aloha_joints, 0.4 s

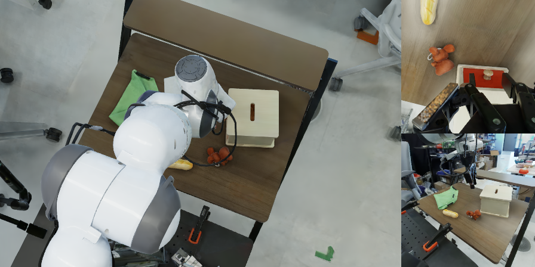R joints -2 30 1 -120 -20 155 77, 609 -18 145, 11 -12 -99, 87 49 4, 46. Camera 173 -187 1412, 28 13 -95, 43 -90 0
[-0.040, 0.517, 0.017, -2.086, -0.348, 2.708, 1.349, 0.52]

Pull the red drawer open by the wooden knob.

[-0.005, 0.613, -0.020, -1.969, -0.349, 2.654, 1.433, 0.52]
